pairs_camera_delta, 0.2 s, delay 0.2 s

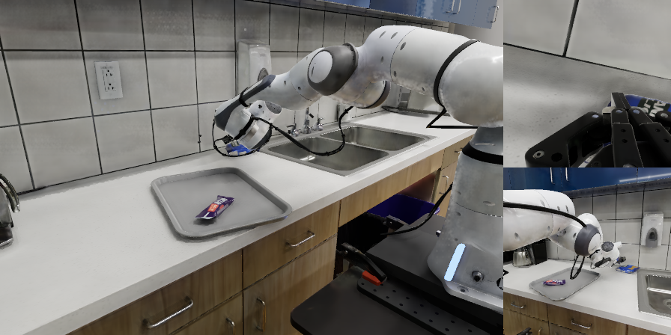R -99 -108 1345, -49 28 83, 67 -48 56, 0. Camera 397, 0 -95 -32

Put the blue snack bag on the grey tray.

position x=-1 y=+7 z=+7 rotation rx=+0.0 ry=+0.4 rz=+1.7 grip=-1
